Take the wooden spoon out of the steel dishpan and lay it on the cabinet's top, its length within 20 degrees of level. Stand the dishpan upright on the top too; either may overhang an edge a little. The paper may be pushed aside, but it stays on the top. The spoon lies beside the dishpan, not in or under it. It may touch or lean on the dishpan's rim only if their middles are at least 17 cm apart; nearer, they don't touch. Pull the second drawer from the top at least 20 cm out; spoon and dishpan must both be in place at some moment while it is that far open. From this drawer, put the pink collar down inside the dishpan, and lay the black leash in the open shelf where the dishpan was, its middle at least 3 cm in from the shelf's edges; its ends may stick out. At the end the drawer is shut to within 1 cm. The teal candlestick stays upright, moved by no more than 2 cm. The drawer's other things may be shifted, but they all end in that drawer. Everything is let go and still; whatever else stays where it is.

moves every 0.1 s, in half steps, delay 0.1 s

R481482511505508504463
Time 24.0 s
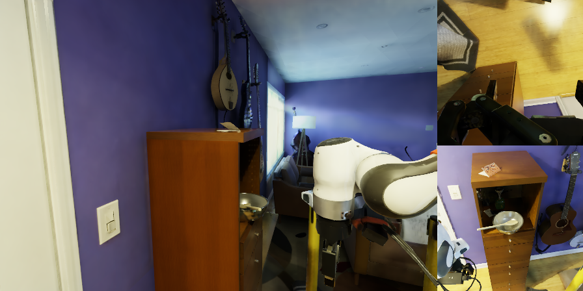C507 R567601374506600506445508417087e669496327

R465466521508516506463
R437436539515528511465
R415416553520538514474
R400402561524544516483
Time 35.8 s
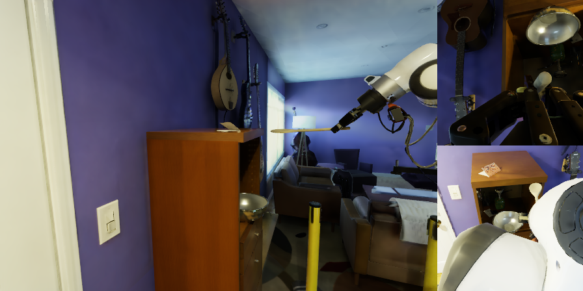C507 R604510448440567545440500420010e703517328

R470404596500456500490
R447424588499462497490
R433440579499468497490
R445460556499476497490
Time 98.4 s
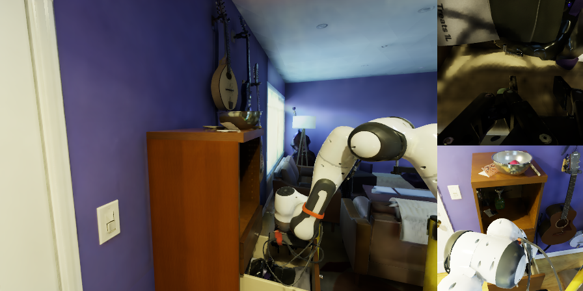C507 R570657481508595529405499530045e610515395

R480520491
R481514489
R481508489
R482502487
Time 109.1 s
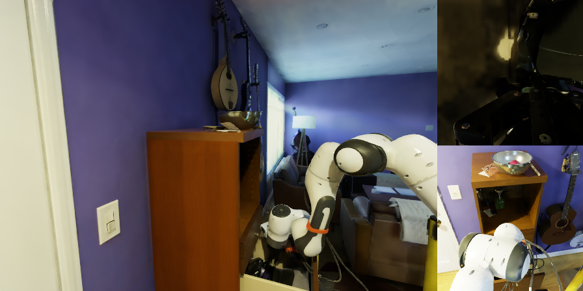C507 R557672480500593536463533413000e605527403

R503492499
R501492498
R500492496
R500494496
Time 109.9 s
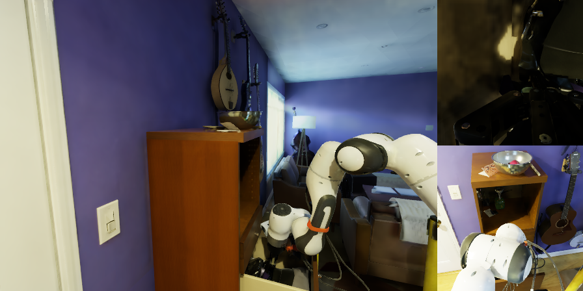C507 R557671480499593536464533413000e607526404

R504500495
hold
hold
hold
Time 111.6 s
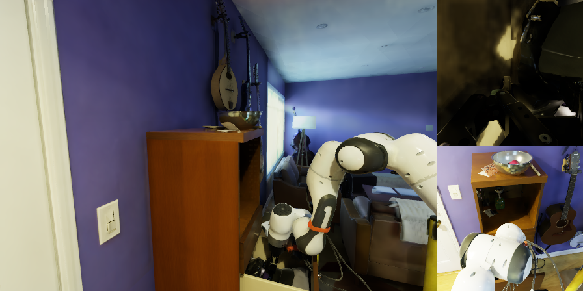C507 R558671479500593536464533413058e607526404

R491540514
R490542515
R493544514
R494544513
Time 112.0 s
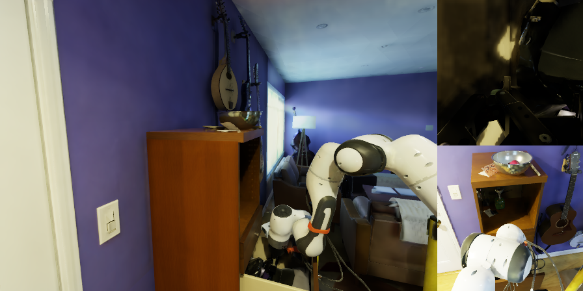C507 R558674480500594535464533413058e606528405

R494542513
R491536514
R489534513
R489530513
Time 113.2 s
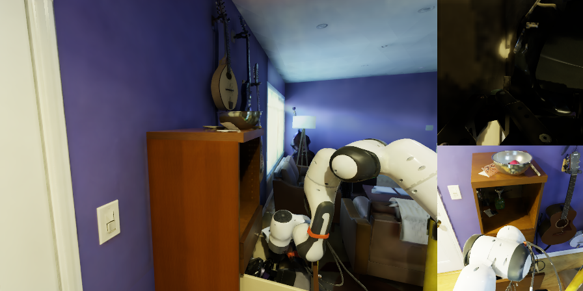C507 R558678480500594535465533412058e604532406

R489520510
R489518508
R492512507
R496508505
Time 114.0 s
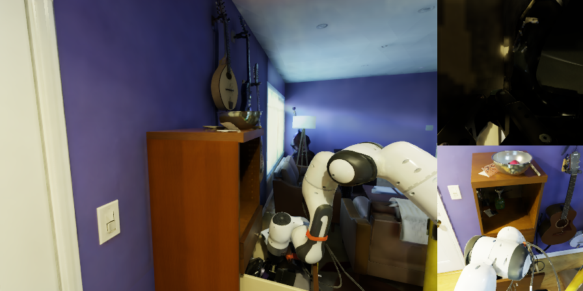C507 R557681481500593536464533413058e602534407

hold
hold
R500500500500500500460
R500500500500500500460
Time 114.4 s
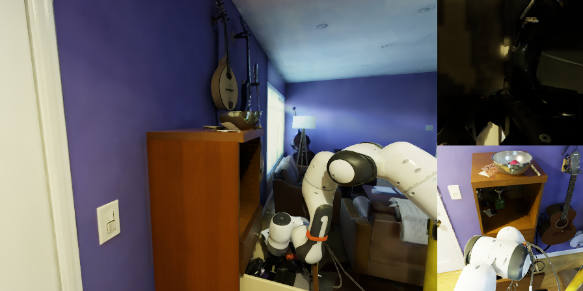C507 R557681481499593536464533413056e602534407

R501500498500500500460
R500502496498500499460
R501502494498500499460
R501500494498500499460
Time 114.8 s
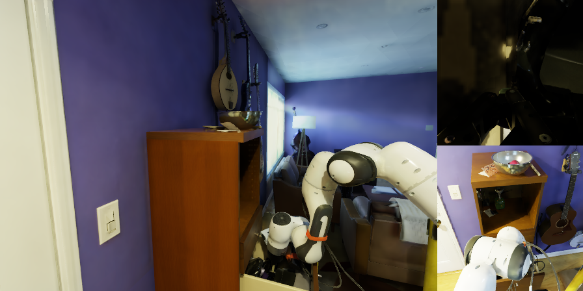C507 R557681482500593536464533413042e602534407

R501500494498500499460
R501500494
R500500496
R500500496
R502500496
R502500496
R504500497
R504500497
R504500497
R504500497
R504500497
R504500497
R504500497
R506474492
R511448487
R516420481
R522394477
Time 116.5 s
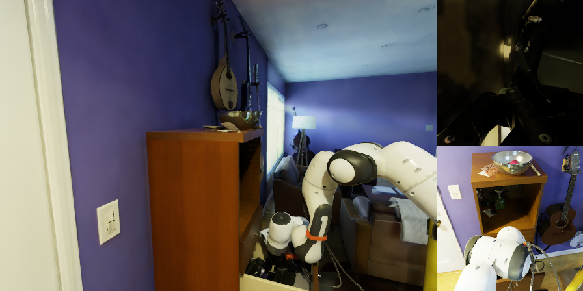C507 R556679481499593536464533413041e604532406

R527370471500496500490
R529358463502492501490
R531348453504484502490
R533342445504478502490
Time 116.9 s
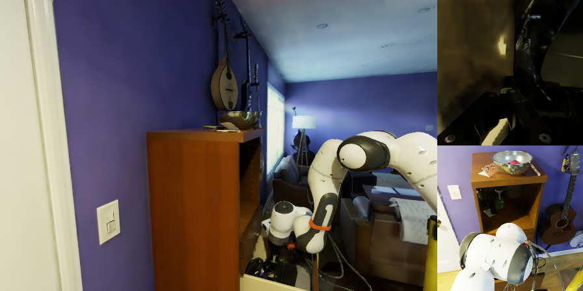C507 R557666480497593537465534412040e609523402

R534334434505468504490
R531374444505474504490
R535370441506470505490
R536364439507464508490
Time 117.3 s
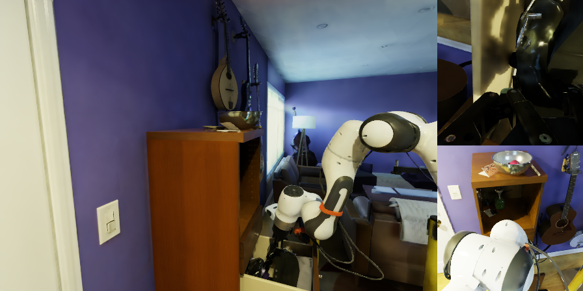C507 R558647475491592539476536410039e619509393

R533346436509456509490
R527346440510458511490
R530368450512466508490
R526390464512472503490
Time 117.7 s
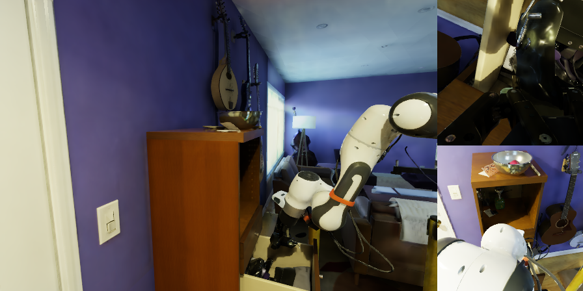C507 R559626466476590537493536407039e630498380

R526412473513476502490
R524426478513480502490
R516418481514478502490
R509418482514478502490
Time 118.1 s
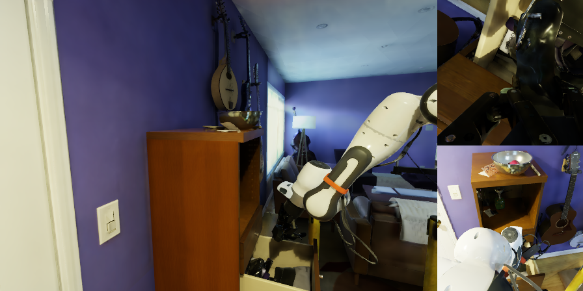C507 R559617461470589535502538407039e633494368

R493388477515468505490
R462368468517460506490
R434350466518456509490
R416368482515466510490
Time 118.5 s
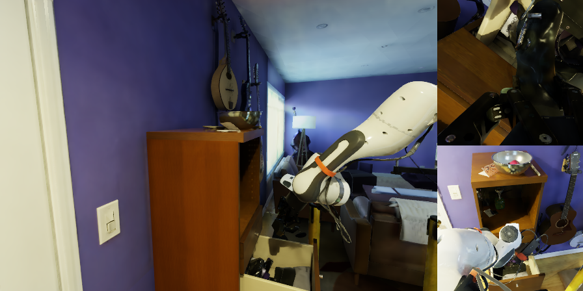C507 R554605456462586534518543411039e633492357

R413398496512476508490
R415428510508482506490
R438454519505488504490
R433470530503494504490
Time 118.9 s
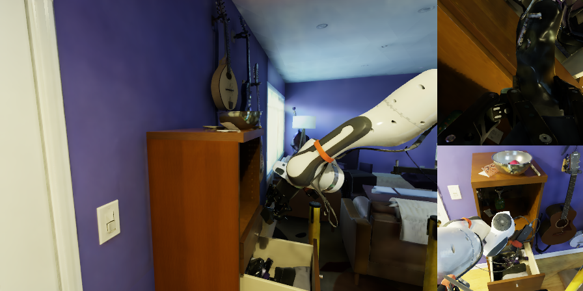C507 R542593453456584533527547416039e634491353

R422480538
R407486542
R420486542
R419486548502504505490
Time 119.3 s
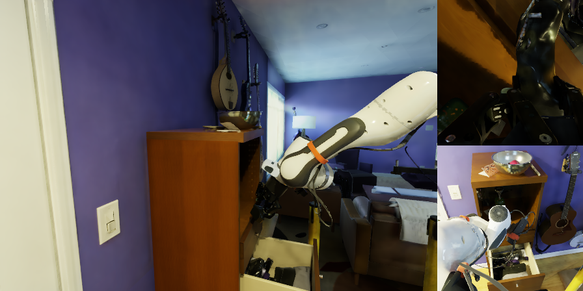C507 R532593454456584531530547417039e632492358

R415484553504506506490
R405482555504506506490
R418482547503504508490
R421490544501504507490
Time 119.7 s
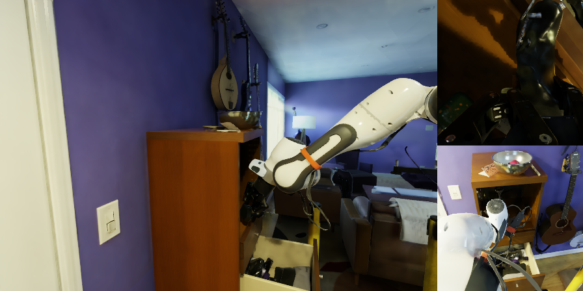C507 R520593458456584532530547417039e628495368

R430496544502504505490
R437500543502504505490
R443500539503504504490
R456498537503504504490
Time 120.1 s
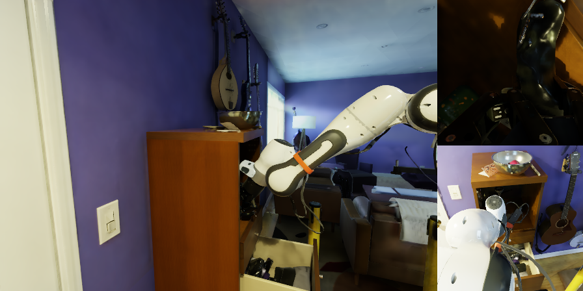C507 R512594460455584531529547417039e625497375

R465500532503504504490
R475502528
R481506526
R483506525
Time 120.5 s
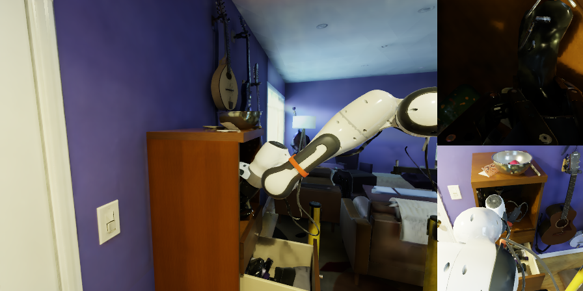C507 R508596462455584531529547417038e622500379

R484508524503504504490
R484508524503504504490
R485506522503504504490
R488502521505504504490
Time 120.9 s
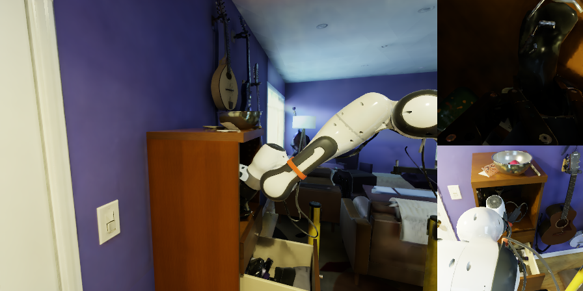C507 R507599462456584531530546416037e621501380

R490496522505504504490
R492494521505504504490
R493492519503504504490
R493492519505504504490
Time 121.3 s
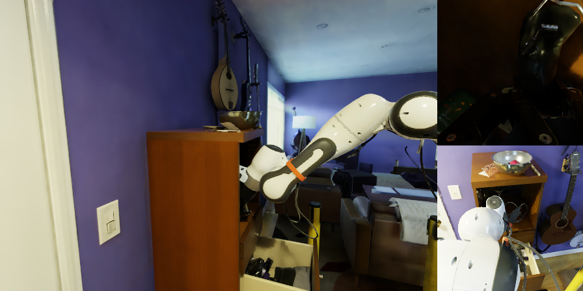C507 R506599463456584531529547416037e620501381

R494492517503504504490
R496494513
R497496510
R498496504
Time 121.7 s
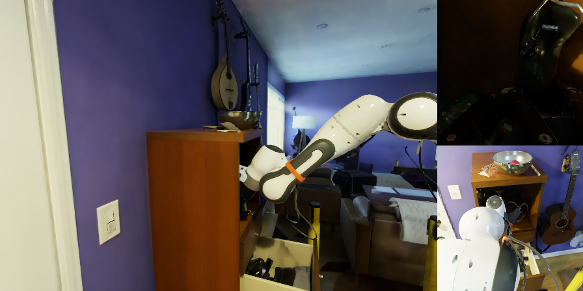C507 R506599464455583533527548416037e620502382

R499496502
hold
hold
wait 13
R501498498500500500523
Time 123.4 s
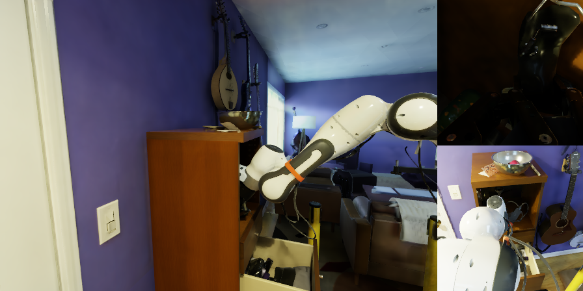C507 R505599465455583533527548416037e620502382

R502498496500500500523
R504498497500500500523
R504498497500500500517
R516480490500500500509
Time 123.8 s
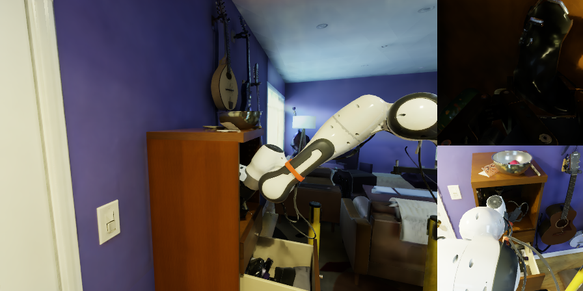C507 R505598465454583533527548417055e620502381

R527460480
R554454470496504498500
R582456464493506497500
R590468465494506495500
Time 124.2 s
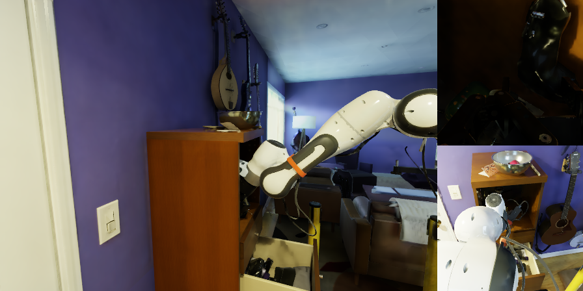C507 R508591463454582533524548415060e623499377

R600486466492510494500
R609502468490512493500
R614512466487514494500
R594512474490510493500
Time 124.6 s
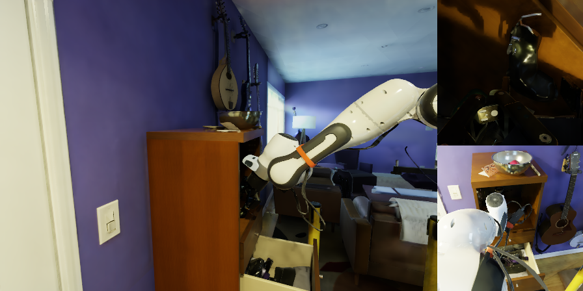C507 R521589459457584532519543412060e628494367

R595510472490510493500
R597508473489512495500
R607508471487514496500
R591506477491512496500
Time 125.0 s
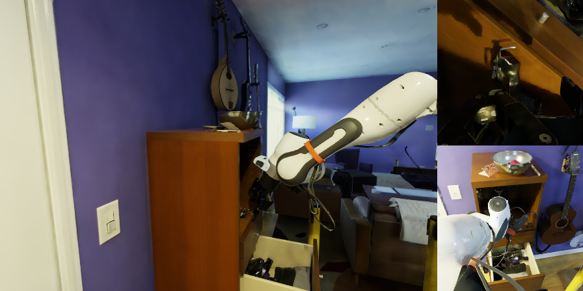C507 R531590457460587530514538409060e632492360

R593510478491512496500
R596514475489512495500
R603520474487514496500
R587516480490510497500
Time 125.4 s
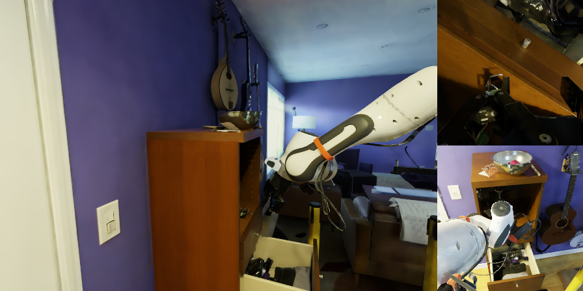C507 R543592454464589528507533406060e635491353

R585520479490512497500
R586528477488512497500
R593536476487514496500
R577530482490512497500
